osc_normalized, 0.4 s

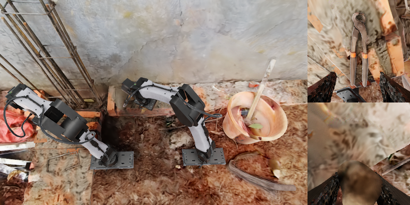R 287 37 41, 24 -20 -95, -51 -86 6, 51. L 168 489 119, -4 -6 -100, 88 -48 0, 65. Camera -177 32 948, 46 -2 -89, -4 -100 0

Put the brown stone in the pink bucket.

[-0.006, -0.029, 0.033, 0.009, 0.005, 0.039, 0.02, 0.006, 0.001, -0.013, 0.000, 0.000, 0.000, -0.41]
